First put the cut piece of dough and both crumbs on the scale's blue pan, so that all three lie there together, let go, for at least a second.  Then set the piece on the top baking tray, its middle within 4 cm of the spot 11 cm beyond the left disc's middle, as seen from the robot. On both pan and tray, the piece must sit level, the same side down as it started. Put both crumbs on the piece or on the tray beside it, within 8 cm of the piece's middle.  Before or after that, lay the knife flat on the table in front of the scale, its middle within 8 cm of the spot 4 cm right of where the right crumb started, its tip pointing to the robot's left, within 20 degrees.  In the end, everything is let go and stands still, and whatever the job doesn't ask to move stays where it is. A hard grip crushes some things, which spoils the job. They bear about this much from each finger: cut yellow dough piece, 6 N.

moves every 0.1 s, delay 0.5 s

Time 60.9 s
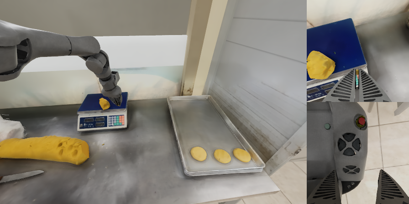C536 R563768236499600498600501501119e552603210 L442625418503594535599502487008e425508318 E500536

L502499502
L502500501
hold
hold
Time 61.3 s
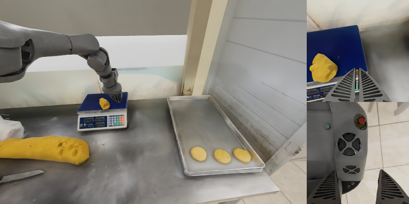C536 R563768236499600498600501501119e552603210 L441623422502593537600500494008e426508319 E500536

hold
hold
L499506500
L500512500
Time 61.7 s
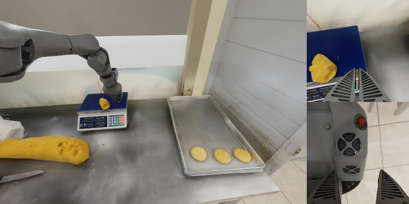C536 R563768236499600498600501501119e552603210 L442623422502593538600500494008e426508319 E500536

L500517499
L500519499
L500519499
L499518499
L499515499
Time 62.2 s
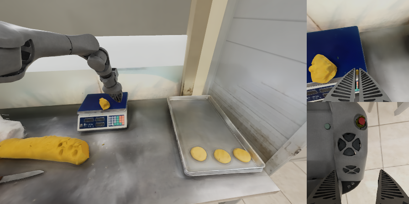C536 R563768236499600498600501501119e552603210 L442624423503592538600500494008e426509319 E500536

L499512499
L499510500
L499507500
L500505500
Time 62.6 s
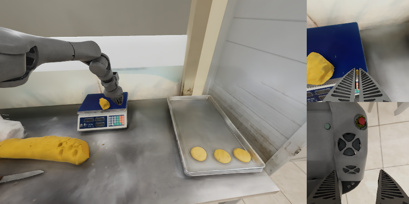C536 R563768236499600498600501501119e552603210 L442630423503592538600499494008e427512320 E500536

L500503500499500500515
L499503500499500500515
L500503498499501500510
L500503497
